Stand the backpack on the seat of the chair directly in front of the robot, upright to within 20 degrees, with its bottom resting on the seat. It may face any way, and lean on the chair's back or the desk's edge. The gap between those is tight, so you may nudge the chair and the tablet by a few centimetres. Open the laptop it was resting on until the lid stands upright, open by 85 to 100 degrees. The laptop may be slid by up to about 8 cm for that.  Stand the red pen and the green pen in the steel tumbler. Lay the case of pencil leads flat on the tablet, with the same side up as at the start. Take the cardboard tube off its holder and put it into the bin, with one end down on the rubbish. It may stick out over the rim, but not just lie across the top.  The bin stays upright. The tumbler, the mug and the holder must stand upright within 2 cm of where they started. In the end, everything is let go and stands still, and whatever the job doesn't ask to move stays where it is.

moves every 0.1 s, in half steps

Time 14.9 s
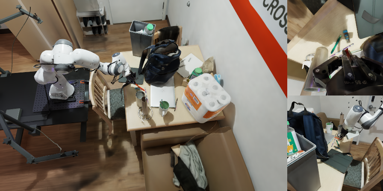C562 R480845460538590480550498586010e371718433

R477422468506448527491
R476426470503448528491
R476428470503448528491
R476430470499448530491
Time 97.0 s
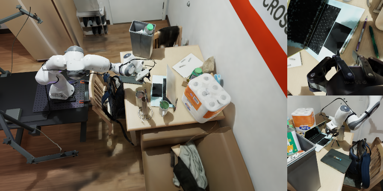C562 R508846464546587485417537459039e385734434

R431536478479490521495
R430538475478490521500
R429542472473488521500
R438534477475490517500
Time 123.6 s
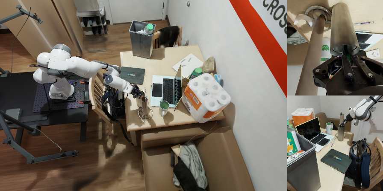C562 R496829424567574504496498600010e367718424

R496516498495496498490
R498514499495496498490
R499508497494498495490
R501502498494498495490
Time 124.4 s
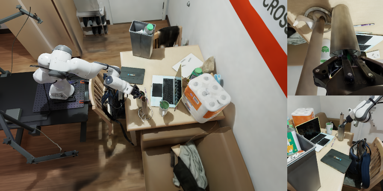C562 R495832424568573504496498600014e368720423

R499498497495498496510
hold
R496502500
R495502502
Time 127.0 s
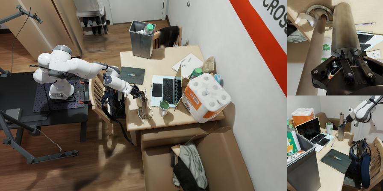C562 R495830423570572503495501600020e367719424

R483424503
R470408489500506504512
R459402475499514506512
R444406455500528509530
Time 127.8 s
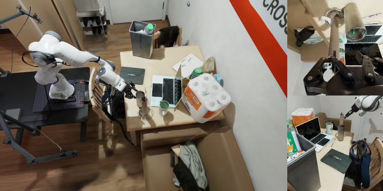C562 R485806410565575487517501598065e351704440

R472466485503520503511
R490482478503518503510
R506492472503516503508
R536510474501512503508
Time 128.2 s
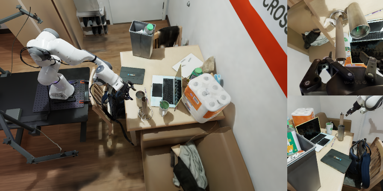C562 R481802405563575482528500596080e348702444

R563524476501506503500
R587534482
R597542484
R590542486
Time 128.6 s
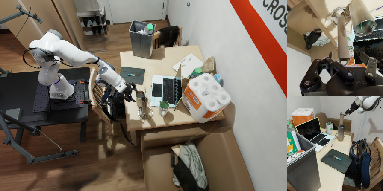C562 R487804402562576480530500595080e353705443

R583540487
R575534490
R567528493
R561524497
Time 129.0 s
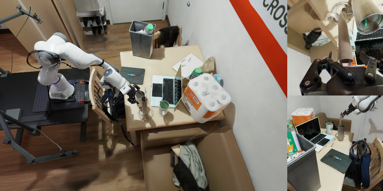C562 R494808400562576480531500595080e360708442

R555522499
R546518501
R543518502
R543520502
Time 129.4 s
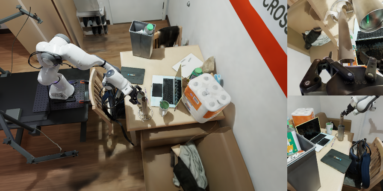C562 R497809399562576480531500595080e363710441

R545520503
R543520502
R540520505
R534518507
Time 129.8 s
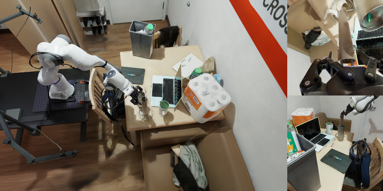C562 R499809398562576480531500595080e364711441

R530516507
R529514509
R527514508
R524512506
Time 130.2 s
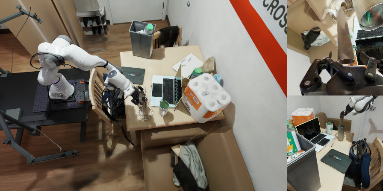C562 R500810399562576480531499595080e366712441

R519510502
R510506498
R503502497
hold
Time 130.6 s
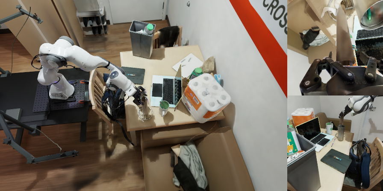C562 R503812399562576481530500595080e368714440

R496496500
R495496502
R495496502
R495496502
R495496502
R495496502
R495496502
R495496502
R495498502
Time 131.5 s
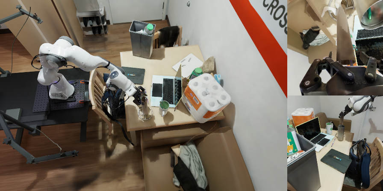C562 R503811399562576481530500596080e368714440

R495498502
R495500502
R495502502
R495502502
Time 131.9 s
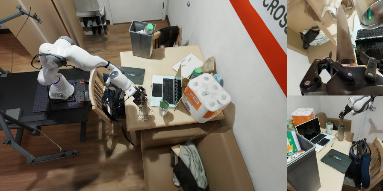C562 R503811399562576481530500596080e368714440

R495502502
hold
hold
hold
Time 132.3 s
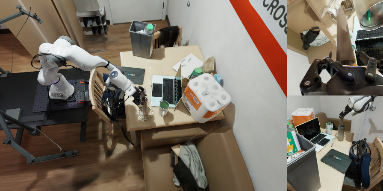C562 R502811399562576481530500596080e367713440

hold
hold
R503500499498500499460
R503500499498500499460
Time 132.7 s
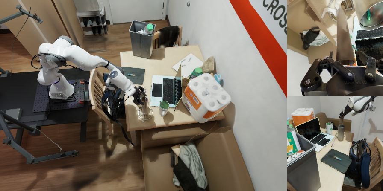C562 R502811399562576481530500596072e367713440

R503500499498500499460
R503500499498500499460
R503500499498500499460
R503500499498500499460
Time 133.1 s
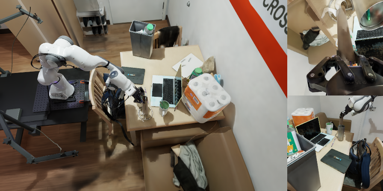C562 R502811400562576481529500596043e367713440

R503500499498500499460
R501500498498500499460
R501502498500500500460
hold
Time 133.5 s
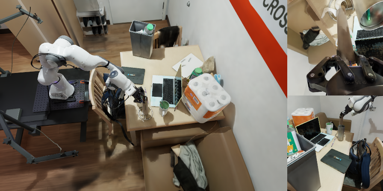C562 R502811400562576481529500596043e367713441

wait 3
R501490498
R503480497
R503454497
R505428498
R503398499
R500380500
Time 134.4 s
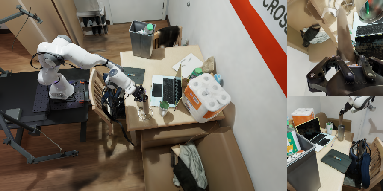C562 R503802399563575481529500596043e364711441

R498368504
R496364505
R496362505
R496364505
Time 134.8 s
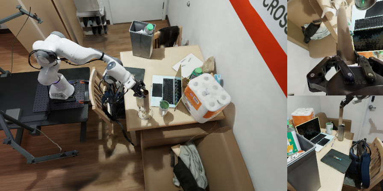C562 R503782399563575481528500596043e356706443

R498366504
R499366502
R499366502
R501366503
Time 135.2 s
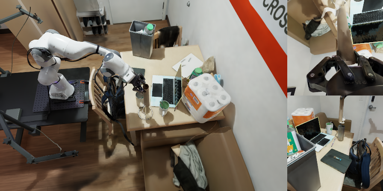C562 R503762399563575481528500596043e351703443

R502368501
R502368501
R504368502
R504366500
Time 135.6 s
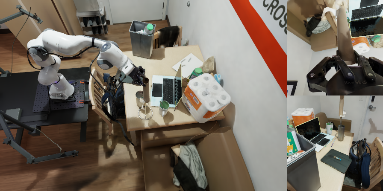C562 R502742399563575482528500596043e348702444

R504366500
R507366499
R505376509498502504490
R508384517499500502490
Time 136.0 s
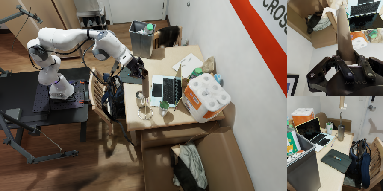C562 R501722400563575482528500596043e348702444

R506424545499494502490
R506460569499488502490
R500488588499484502490
R496500573499486502490
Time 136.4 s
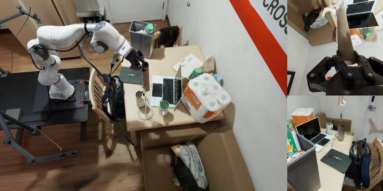C562 R502715409565575485523499597043e348702445

R484502579497486501490
R476500583497484501490
R471500594496480498490
R473500580496482498490
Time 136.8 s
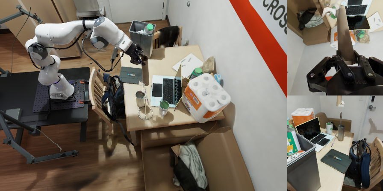C562 R500714421566575490516499599043e345701447

R470502581496482498490
R468504585496482498490
R470504596497480497490
R472502582497482497490
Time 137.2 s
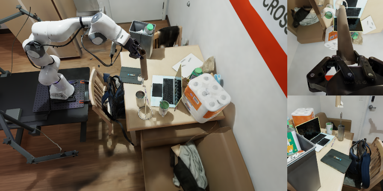C562 R498714433567574494508500600043e340699449

R471502584497482497490
R470502585499482497490
R471502594499480497490
R475502581499482497490
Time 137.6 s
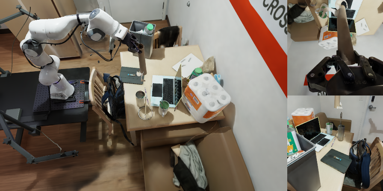C562 R495714445568573498501502600043e335698450

R476502583499482497490
R476500588502480496490
R473500598502478496490
R477500584502482496490
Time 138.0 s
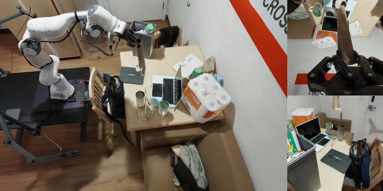C562 R492714457569572504493502600043e332697452

R477500584502482496490
R478500589502480496490
R476500597502478496490
R478500582503482497490
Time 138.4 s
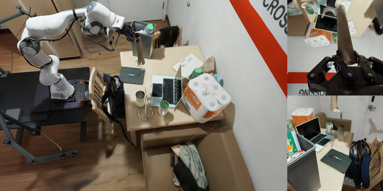C562 R490715469569571509485503599043e330697453

R479500585503482497490
R480498588503480497490
R480498598502478496490
R483498582502482496490
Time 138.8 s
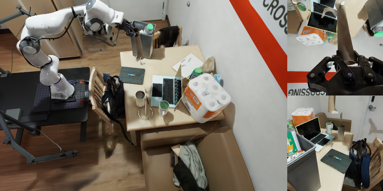C562 R488715481569571515477503597043e328697454

R482498584502482496490
R483498587503480497490
R482498597503478497490
R485498581503482497490
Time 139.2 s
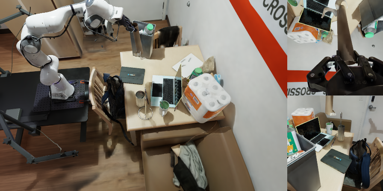C562 R485715493568570520469503595043e328697455

R486500584503482497490
R489500587503480497490
R491500599504478495490
R495500583503482497490
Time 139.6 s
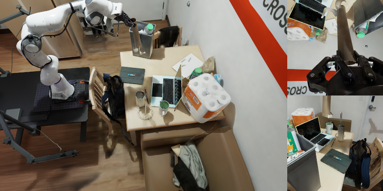C562 R483715505568569526461503592043e328697456

R498502587503482497490
R500500592503480497490
R500498603504478495490
R504496589503482497490
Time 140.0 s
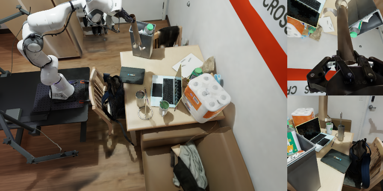C562 R481716517566568531454504589043e329697457

R505494590503482497490
R508492594505480498490
R509490603506478496490
R510490590506480496490
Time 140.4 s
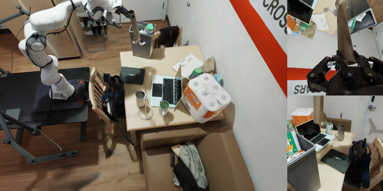C562 R480716529564567537447504585043e332698459

R511490593506480496490
R511490597505480498490
R509490607505478498490
R509490592505482498490
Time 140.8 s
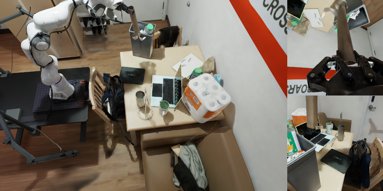C562 R479717541562566542441504580043e336699461

R511490593505480498490
R512490595506480496490
R510490605504478495490
R512490591503482497490
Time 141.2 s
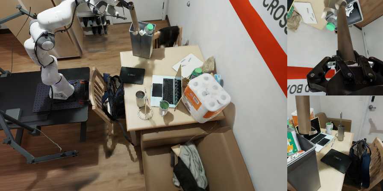C562 R477717554558565548434503575043e341700463

R512490591503482497490
R514490585503482497490
R513490583503482497490
R514490576502484496490
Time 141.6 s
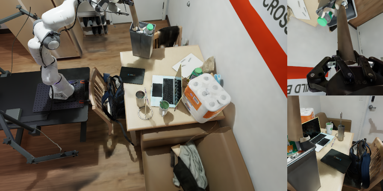C562 R477717565555564554428503570043e346702466

R515490564502488496490
R513490554502490496490
R513490545501490498490
R511490538501492498490
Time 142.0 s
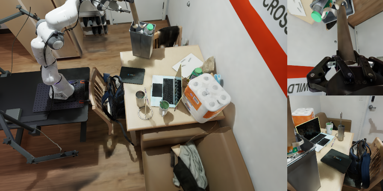C562 R477717572553563556426503567043e350704468

R511490534501492498490e525516522
R511492529501492498490
R509494528500492500490
R507494529502492501490
